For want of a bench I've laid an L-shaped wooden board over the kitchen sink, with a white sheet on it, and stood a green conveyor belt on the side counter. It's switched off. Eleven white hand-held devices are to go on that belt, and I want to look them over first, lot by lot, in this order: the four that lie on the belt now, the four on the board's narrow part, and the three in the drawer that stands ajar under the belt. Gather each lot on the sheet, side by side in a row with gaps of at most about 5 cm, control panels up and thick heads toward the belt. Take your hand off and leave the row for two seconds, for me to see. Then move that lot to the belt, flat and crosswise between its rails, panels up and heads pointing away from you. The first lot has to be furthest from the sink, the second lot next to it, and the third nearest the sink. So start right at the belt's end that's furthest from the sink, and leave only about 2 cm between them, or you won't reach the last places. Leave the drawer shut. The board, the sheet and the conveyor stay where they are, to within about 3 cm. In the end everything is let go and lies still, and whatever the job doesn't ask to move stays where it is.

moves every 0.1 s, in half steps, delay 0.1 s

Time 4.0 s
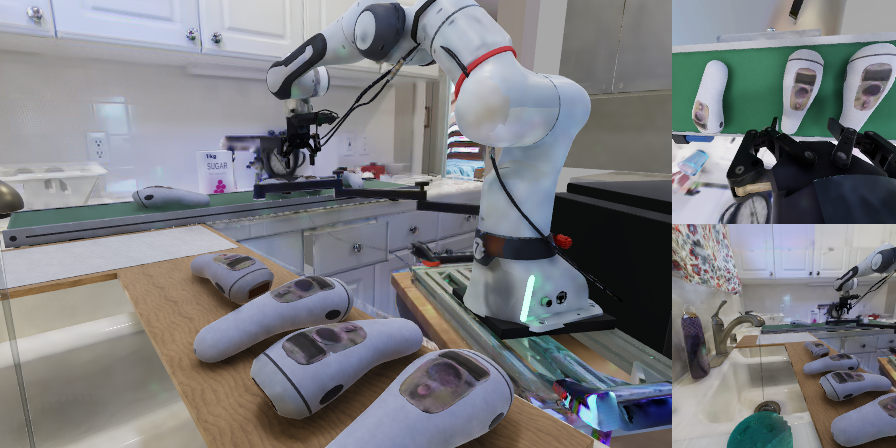C513 R470530580503599512417509445088e534450472

hold
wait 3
R510504499497512505488
R520510497494524511488
R524524497492530514491
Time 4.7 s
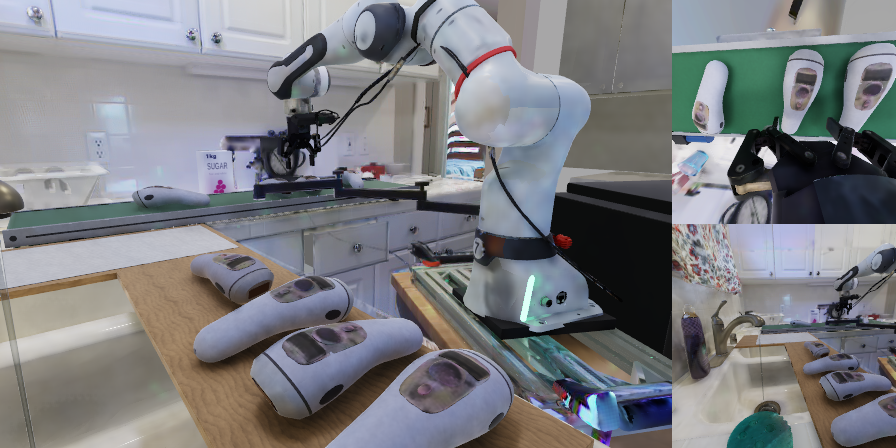C513 R470530581501599511416507447076e534450472

R527534497491534513500
R520546493493526508500
R512552491495518504500
R501558489499510502500
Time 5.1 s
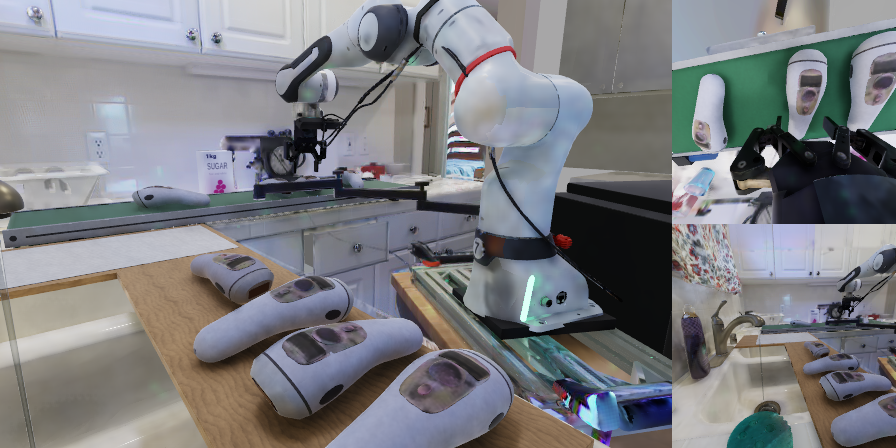C513 R474535582497600508410501457076e536451473

R497562489499508502500
R497554489498506499500
R497542489498506499500
R496524491
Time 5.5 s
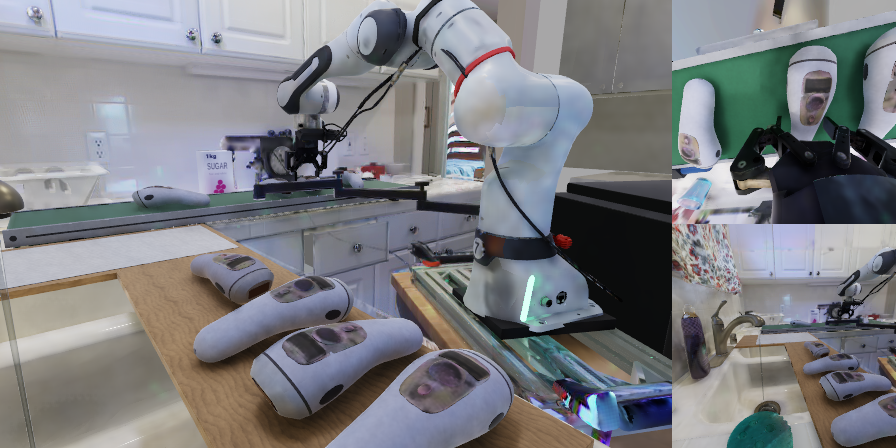C513 R474542582497600508410500457076e536452474

R496510491
R496504491
R496502491
R496502491500506500460
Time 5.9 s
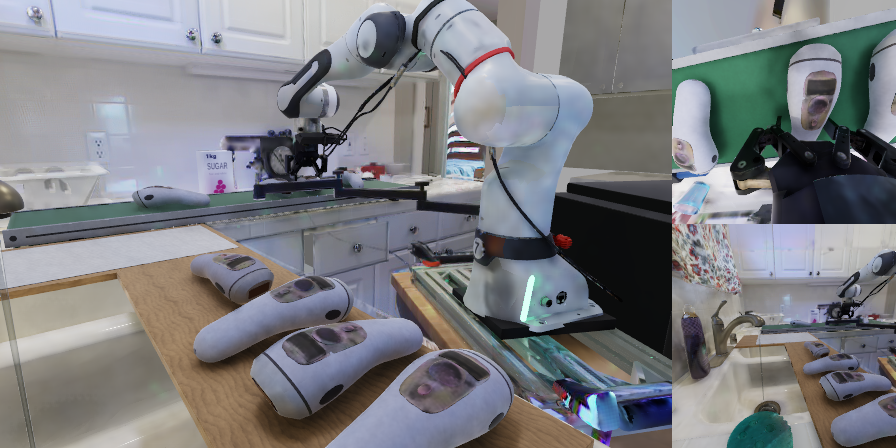C513 R474544582497600508410500457076e535453475

R496502491500506500460
R496502491500504500460
R499502490500502500460
R504502493498500499460
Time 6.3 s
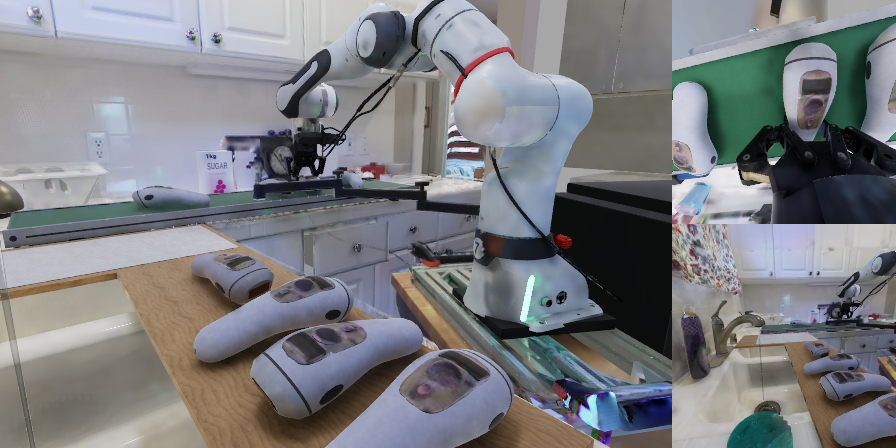C513 R473544582496600508409500459054e535453474

R506502494498500499460
R506502494498500499460
R506502494
R506502494
R506502494
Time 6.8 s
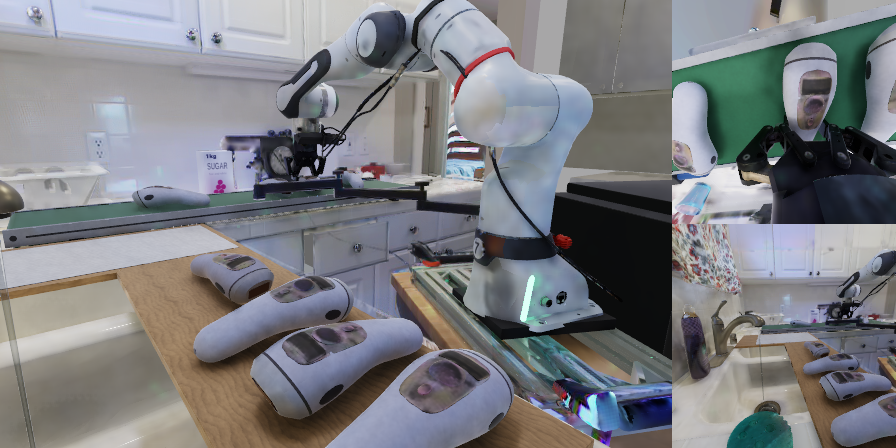C513 R473544582496600508409500459054e535453474

R504502493
R504488493
R504474493
R505438491
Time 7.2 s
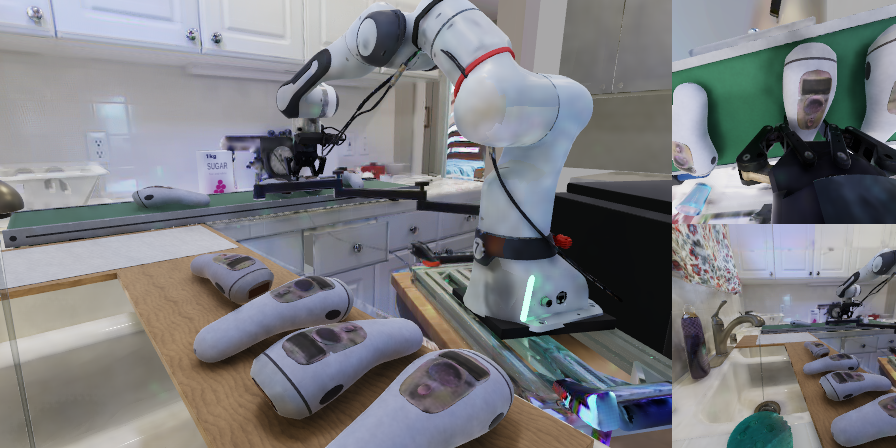C513 R473544581496600508409500460054e536452474

R506402494
R506368497
R504346500
R503376506
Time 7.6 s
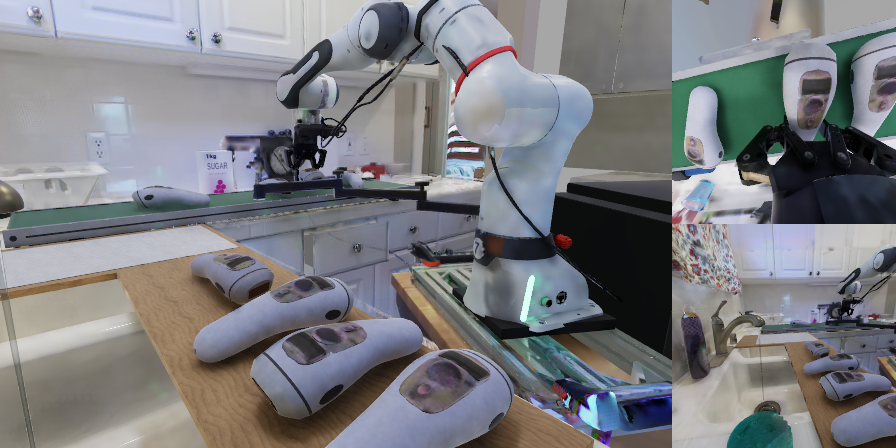C513 R474533579497600506409500460054e537448472

R501416510
R499456513
R498480515
R496484516
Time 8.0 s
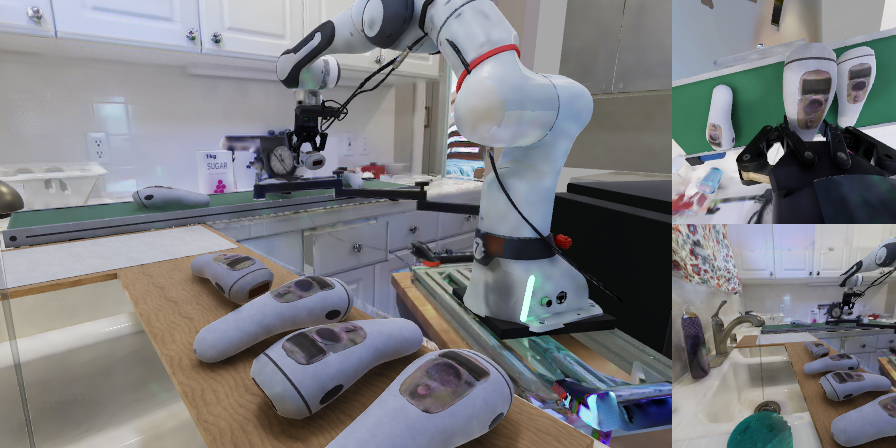C513 R475525578497600506409499460054e538445470

R496484516
R495482518
R494482519
R493484517
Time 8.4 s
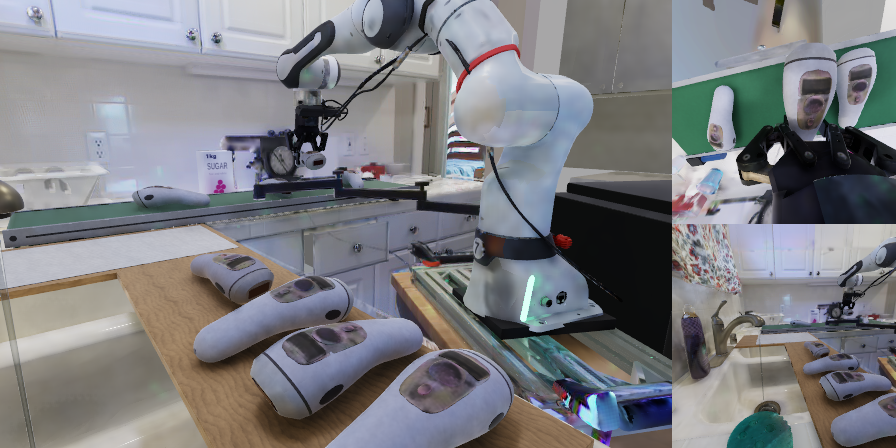C513 R475524578497600506408500460054e538445471

R492488514
R493494508
R496498503
hold
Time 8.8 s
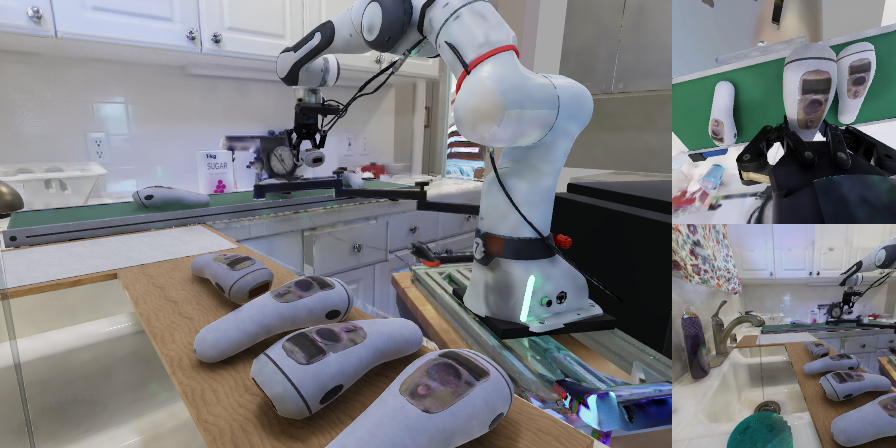C513 R474523580497600507408500460054e537446471

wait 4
R499500497e500494496
R491500491501494498490e497496494
R479500484501486498490e493496492
R463500473501476498490e486496488
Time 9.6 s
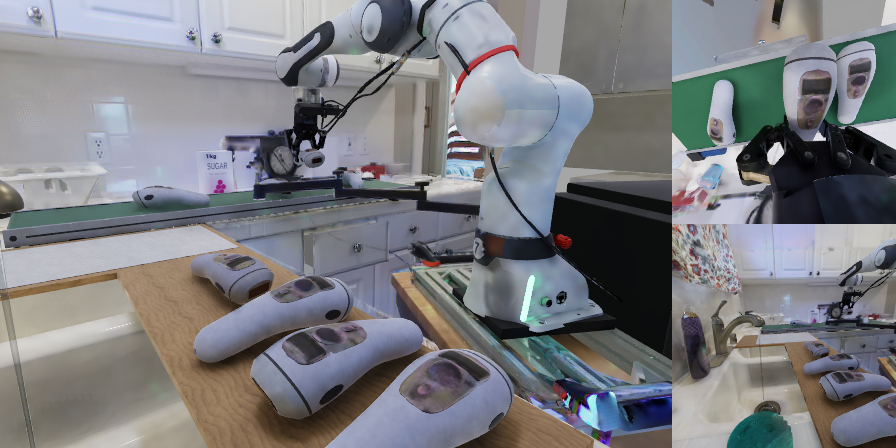C513 R473523580497600507409500458054e537447471

R446500461499466497490e481496485
R434502450499458497490e476498482
R424502440499450497490e470498479
R415502430499442497490e468498475
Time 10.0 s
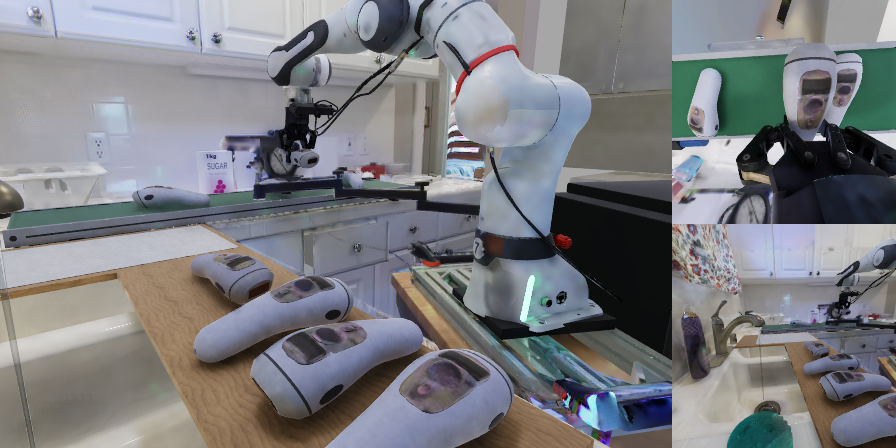C513 R464523573496600506419501441054e534447469

R406502421497436496490e464500474
R401502411497430496490e462500470
R395502401497424496490e460500469
R390502394497418496490e458502465
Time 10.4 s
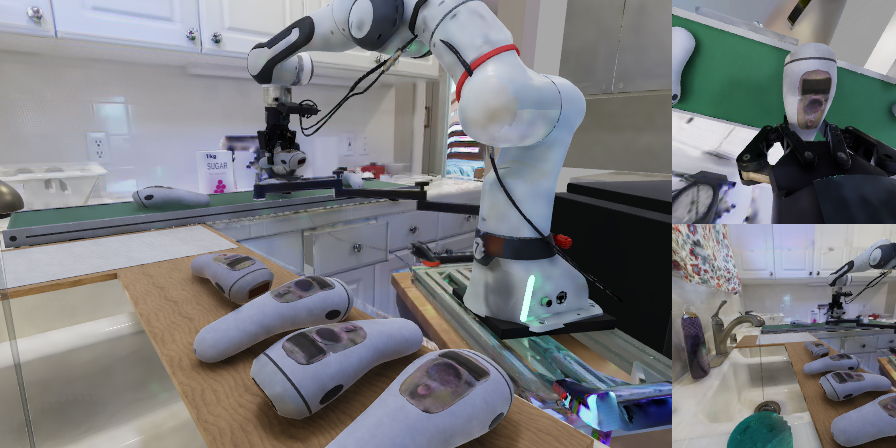C513 R449524561497600505444502417054e528447465

R387502385496412498490e457502462
R385502377496408498490e456504460
R385502368496404498490e455504457
R386502362496402500490e456506455
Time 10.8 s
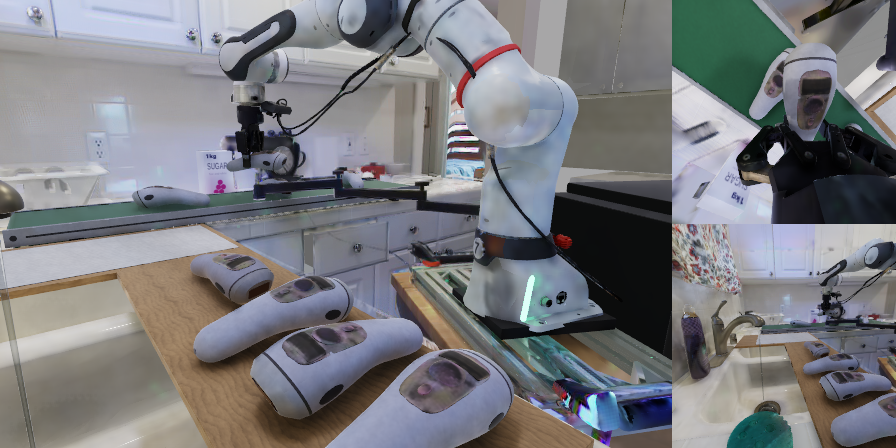C513 R434524545498600503482502402054e523447460

R389504354496400500490e455506453
R391504349496398500490e456508451
R398504346495398502490e459508450
R403504341493396501490e460510448
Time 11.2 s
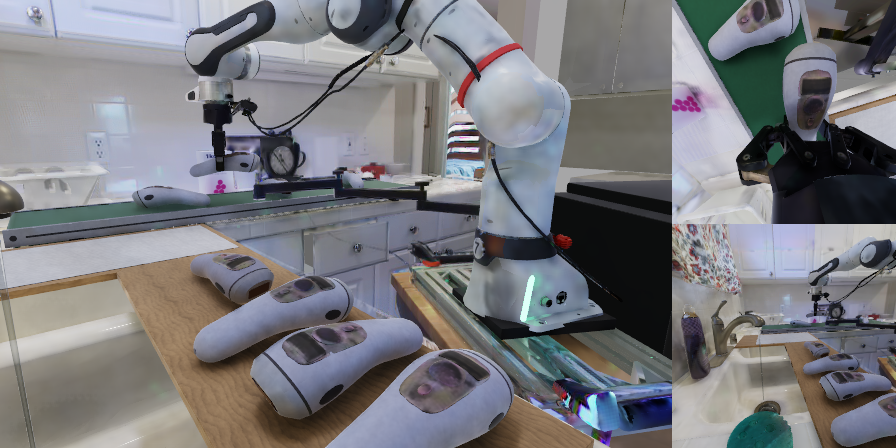C513 R416525519499600500540501408054e515447451

R409504338493396501490e461510447
R415504339493398501490e463512447
R421504337494398503490e465510447
R427504339494400503490e468510446
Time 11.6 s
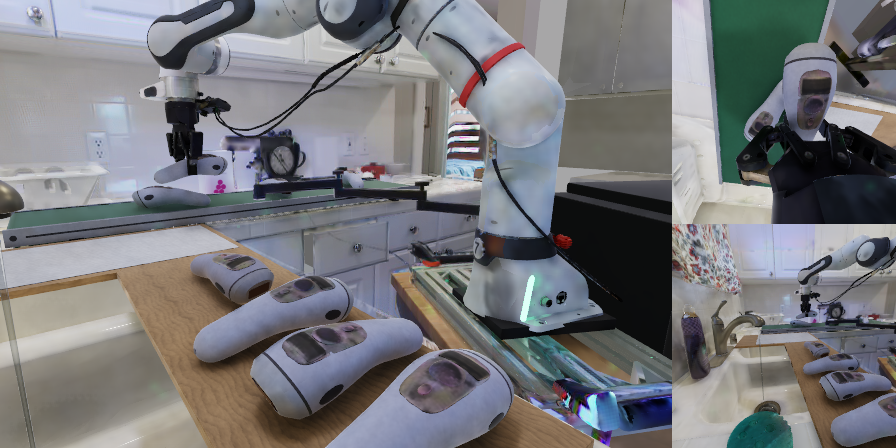C513 R404525497501600498577498436054e511448444

R435504341492402502490e471510445
R444502344492406502490e473510446
R451502349492410502490e476510448
R456502357492414502490e480510450
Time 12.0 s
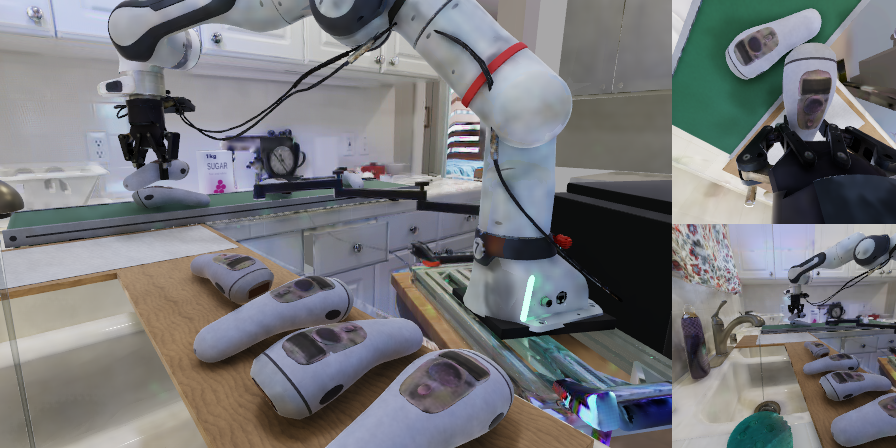C513 R394526469503600496599497488054e506448434

R462502365492420502490e480510453
R468502372492426502490e483510456
R472502382491432504490e486508458
R477502392491438504490e489508462
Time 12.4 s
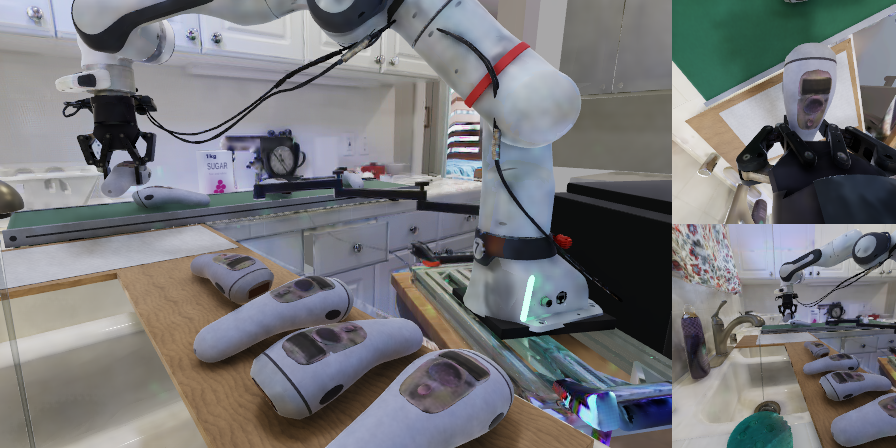C513 R390526451505600496597496523054e504449428

R481502405492444502490e491506467
R485502419492452502490e490506472
R488502434494462503490e492506477
R490500449494472503490e494506483
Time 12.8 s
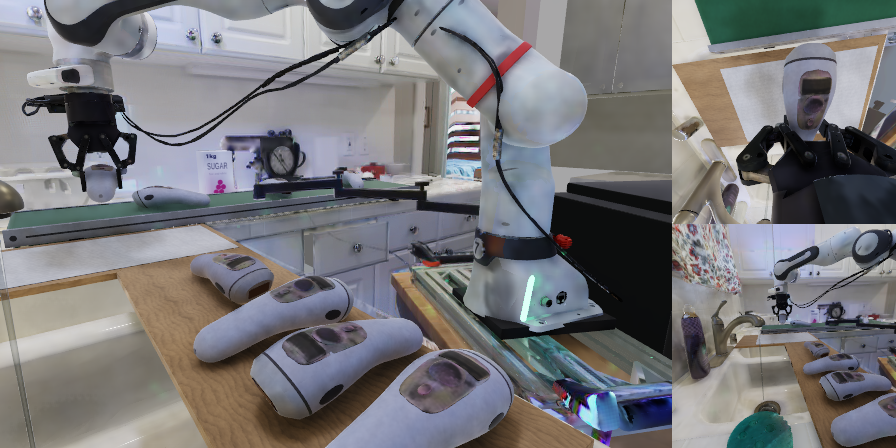C513 R388526435506600495585497552054e503449422

R492500466495482502490e495506488
R493500480495490502490e497506494
R494500490495496502490
R494500494
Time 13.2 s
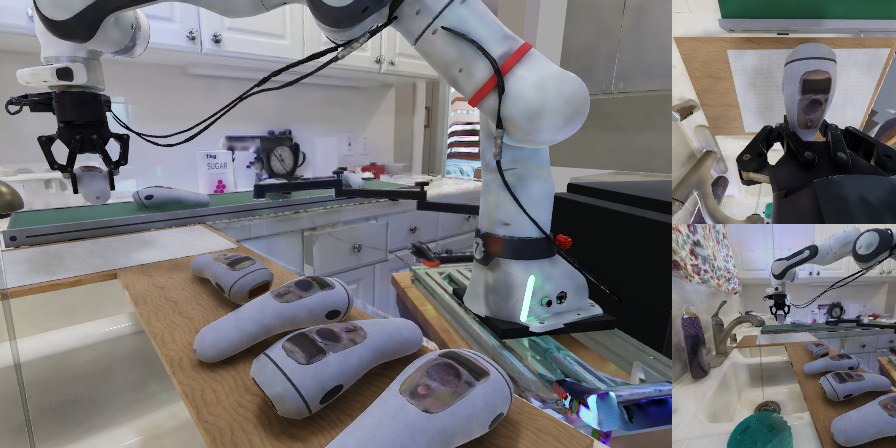C513 R388526431506600495581498559054e502449421

R494500494
R494500494
R493500496
R495500497
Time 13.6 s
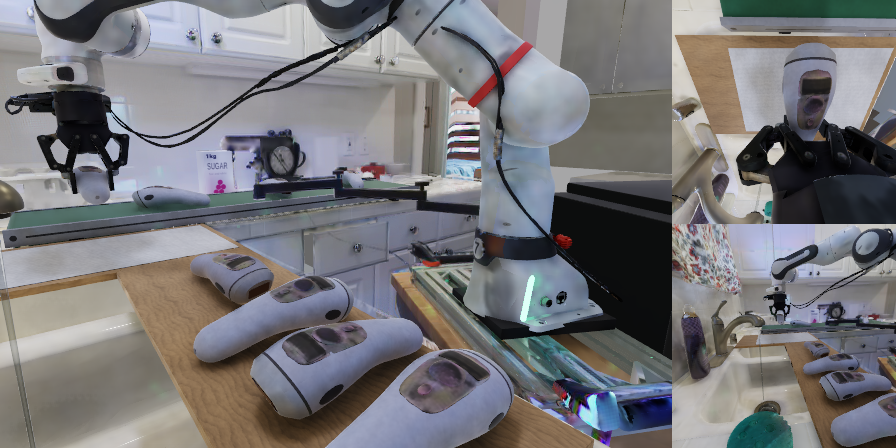C513 R388526431506600493581499559054e502449421

R496500498
hold
hold
hold
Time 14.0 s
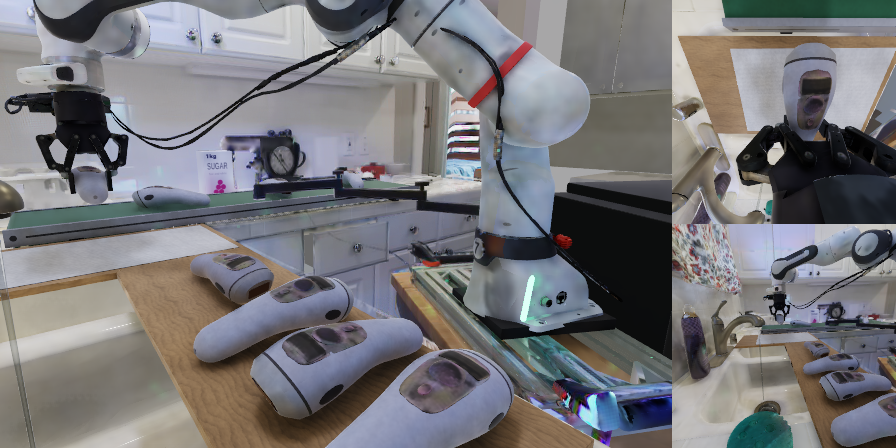C513 R387526431505600493581500559054e502450421

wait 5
R498530492
R494558485
R492570482
R491582484
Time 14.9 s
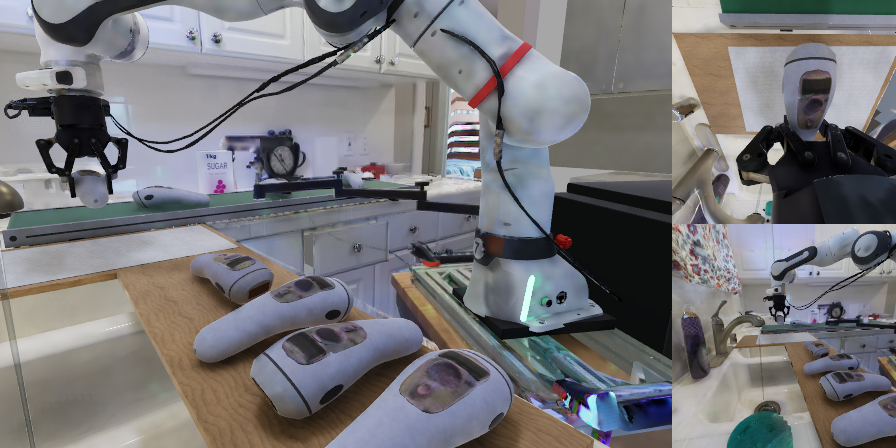C513 R387529430507600493581499559054e501451420

R492580486
R495572493
R498560495
R497540496
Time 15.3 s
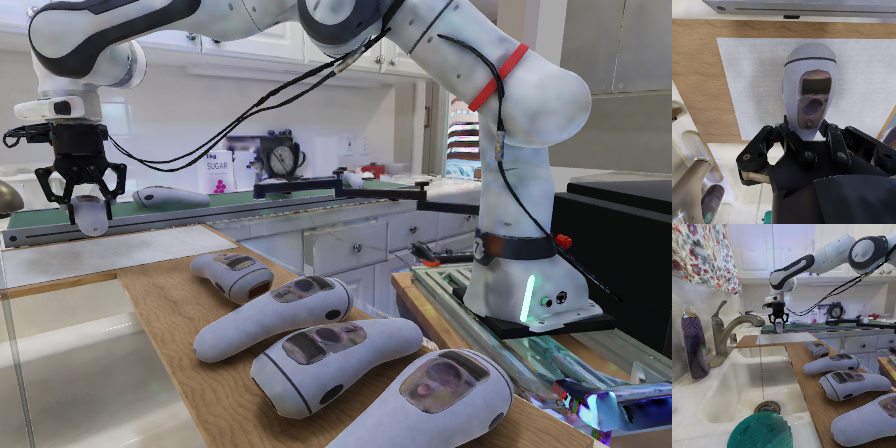C513 R387542428507599493581498559054e499455420

R498530495
R498524495
R498524495
R498524495
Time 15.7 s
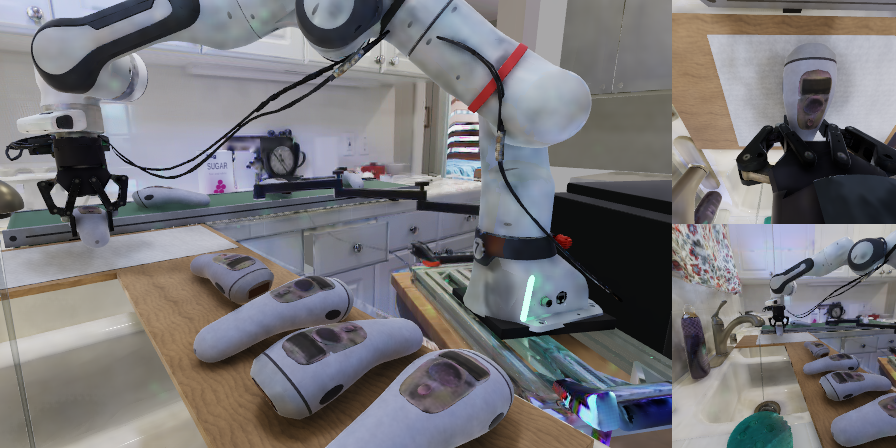C513 R387546428507599493581498559054e499456420

R498524495
R498524495
R499524493
R499522493
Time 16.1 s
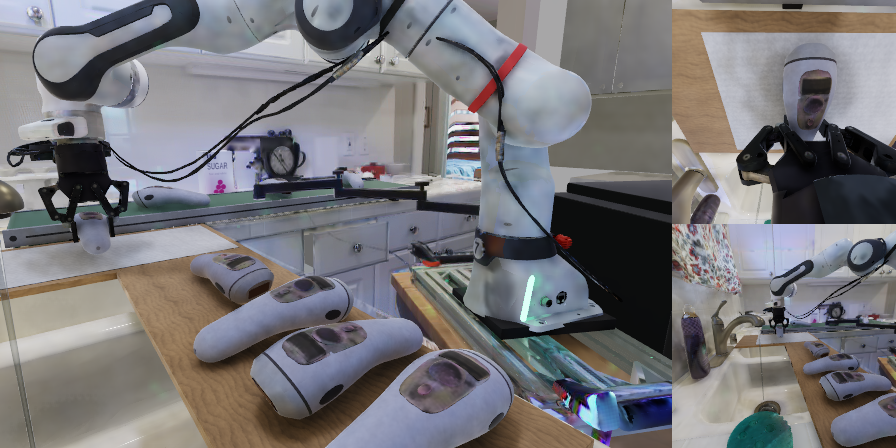C513 R387549428507599493581498559054e499457420

R499516493
R498510495
R498506495
R498504495
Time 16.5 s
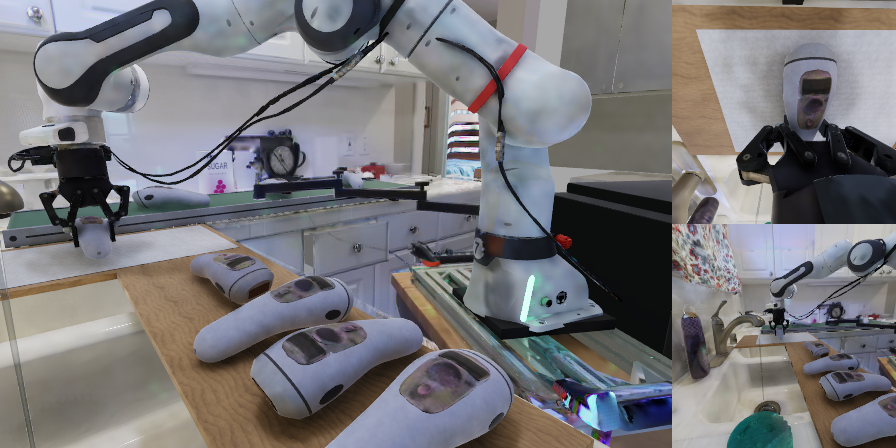C513 R387550428507599493581498559054e498457420

R500504496501500503522
R503500495499500502522
R505496496500500500522
R506494497500500500514
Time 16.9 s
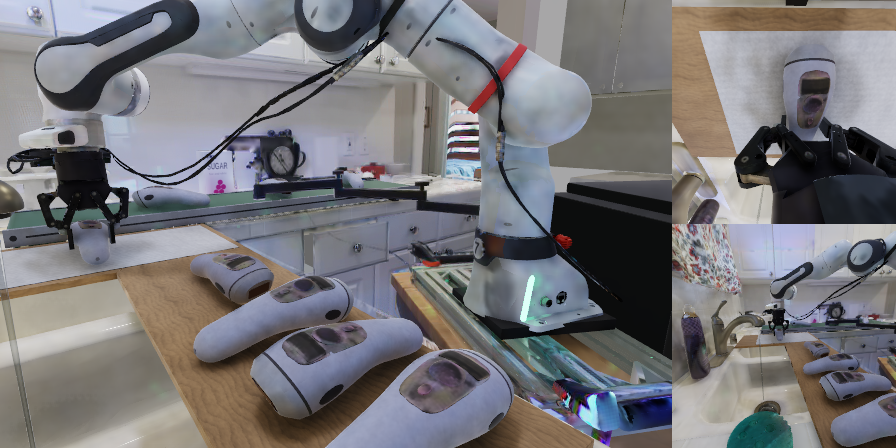C513 R386551428505600493581500559071e499457420

R507496499500500500505
R507500499
R504504500
R502504501
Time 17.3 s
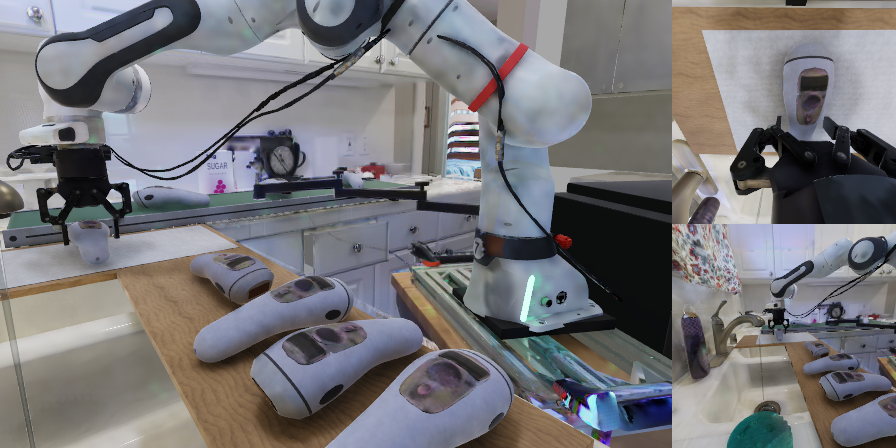C513 R387550427505600493581500559076e499455419

R499504502
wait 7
R498486504
R498472504
R504434518500502500500
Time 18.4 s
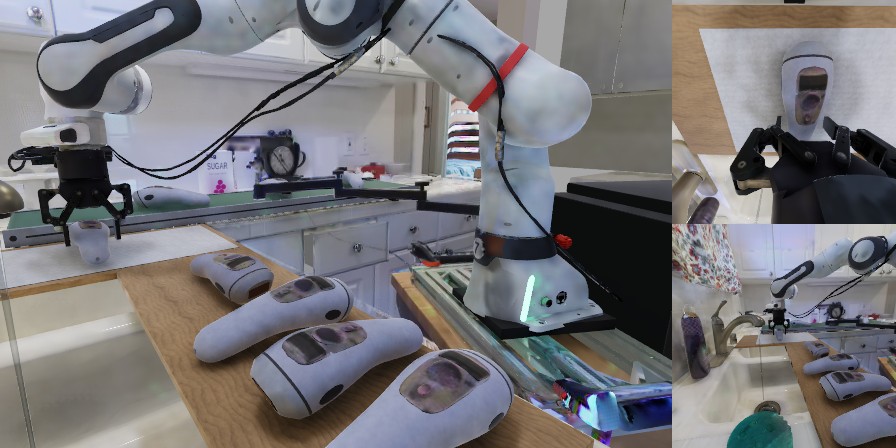C513 R387550428505600493581500559076e500454420

R511400534501504498500
R526402553502520496500
R537418566503536495500
R545450575504548493500
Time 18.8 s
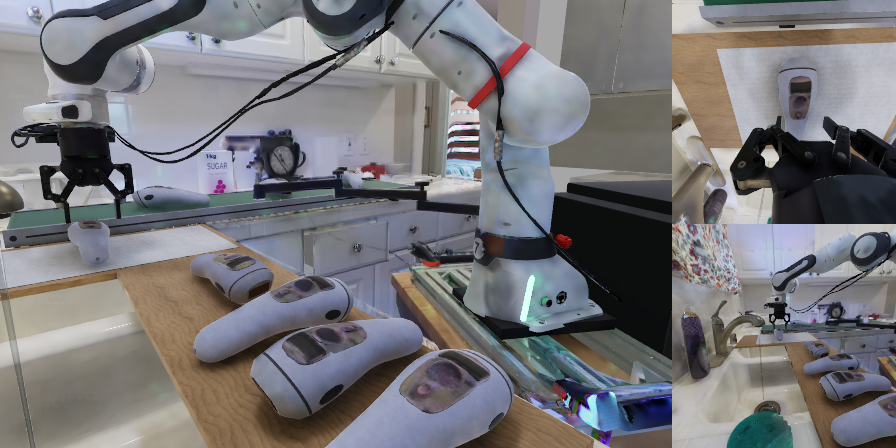C513 R386539432503600493584502555076e502451421

R554478576505554491500
R558494573502556492500
R556496568501556494500
R552494567502556496500
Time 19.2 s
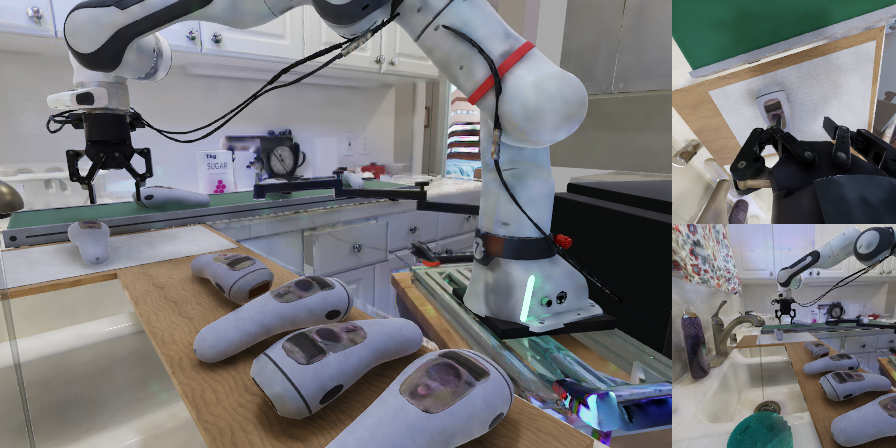C513 R392535445503600496595498532076e505446424

R549492568501556498500
R549492568503558499500
R549492568503558499500
R547492567502558501500
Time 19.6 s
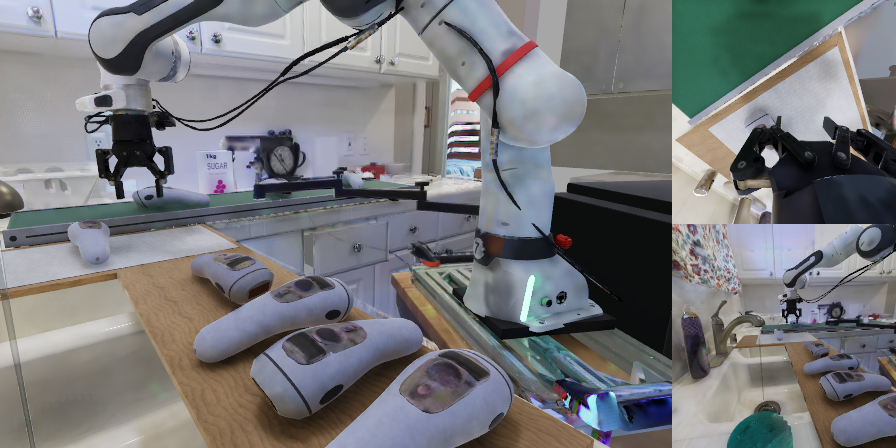C513 R398534457504600497600496504076e508442426

R546492566502558501500
R545490568502558501500
R545490568502558501500
R542490569501558503500
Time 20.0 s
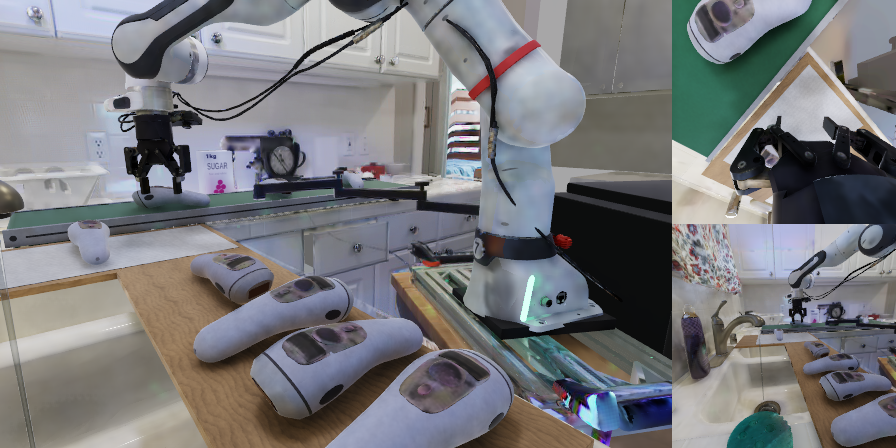C513 R404534469503600498597496476076e510439427

R540490568501558503500
R540492568501558503500
R540492568501556503500
R539492570501556503500
